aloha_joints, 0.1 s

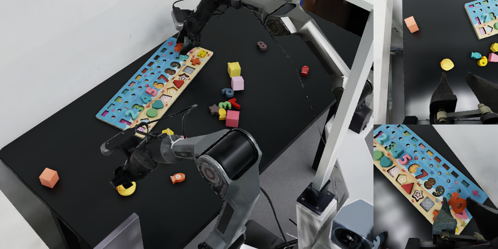R joints -3 146 -132 27 63 -67, 580 -243 54, 31 38 -87, 80 -60 3, 44. L joints -4 82 -37 -9 20 10, 312 266 107, 46 -7 -88, -15 -99 0, 49. Camera -267 723 1117, 43 -50 -75, -77 -64 -1
[-0.063, 1.430, -0.645, -0.150, 0.349, 0.181, 0.49, -0.060, 2.547, -2.299, 0.470, 1.094, -1.167, 0.44]

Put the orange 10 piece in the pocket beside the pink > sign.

[-0.063, 1.430, -0.645, -0.150, 0.349, 0.181, 0.49, -0.062, 2.579, -2.317, 0.469, 1.093, -1.167, 0.00]
